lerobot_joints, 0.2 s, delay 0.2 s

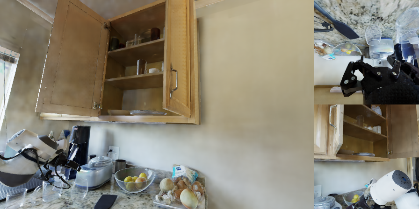R joints -57 -46 94 -145 -24 193 79, 506 344 186, 81 5 -59, -7 100 -1, 88. Camera 8 -420 446, 88 44 17, 44 -90 4
{"j1.pos": -57.4, "j2.pos": -46.4, "j3.pos": 93.9, "j4.pos": -145.0, "j5.pos": -24.1, "j6.pos": 193.1, "j7.pos": 78.5, "grip.pos": 100}

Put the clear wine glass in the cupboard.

{"j1.pos": -61.4, "j2.pos": -51.0, "j3.pos": 98.3, "j4.pos": -143.7, "j5.pos": -21.7, "j6.pos": 196.0, "j7.pos": 81.0, "grip.pos": 100}
